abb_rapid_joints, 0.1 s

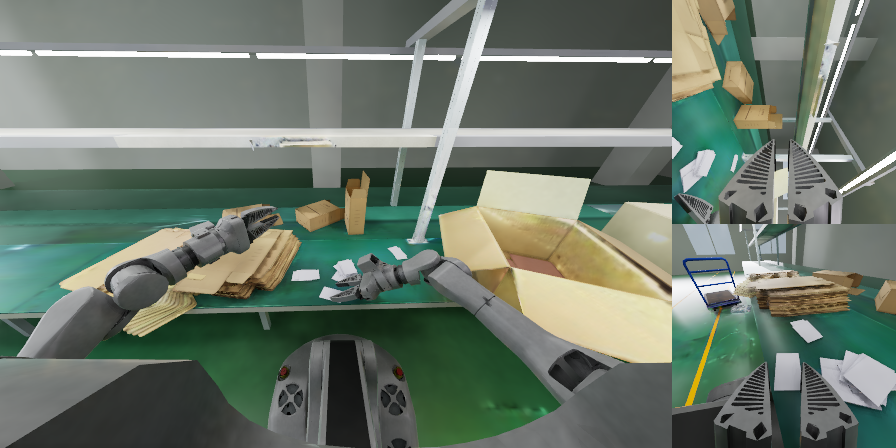R joints -72 -34 -27 -101 9 -30 53, 249 20 36, 24 78 -58, 95 -30 -2, 58. L joints 109 37 -23 -120 -141 30 15, 304 224 326, 85 -53 0, 0 0 100, 23. Base. Head 0 30. Camera -236 26 609, 86 0 -51, 0 -100 0
T_ROB_R: MoveAbsJ [-72.2,-34.4,-26.8,-100.8,9.1,-30.1,53.0], vmax, fine, tool0;
T_ROB_R: g_MoveTo 58.3;
T_ROB_L: MoveAbsJ [108.8,37.2,-23.1,-120.0,-140.8,29.6,14.7], vmax, fine, tool0;
T_ROB_L: g_MoveTo 23.1;
Set_base [0.0,0.0,0.0];
Set_head [0.0,30.4];

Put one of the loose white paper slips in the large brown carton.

T_ROB_R: MoveAbsJ [-72.1,-34.1,-27.1,-100.3,8.9,-29.7,52.8], vmax, fine, tool0;
T_ROB_R: g_MoveTo 59.5;
T_ROB_L: g_MoveTo 24.5;
Set_head [0.0,30.2];
